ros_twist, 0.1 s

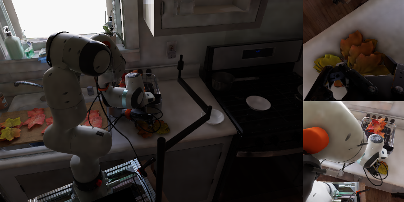R 207 -354 39, -7 -11 -99, 71 69 -12, 77. Camera -635 10 936, 71 -35 -61, -44 -90 1

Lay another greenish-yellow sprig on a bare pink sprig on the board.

twist: {linear: {x: -0.002, y: 0.003, z: -0.005}, angular: {x: 0.00, y: 0.00, z: 0.00}}
gripper: {position: 0.077}
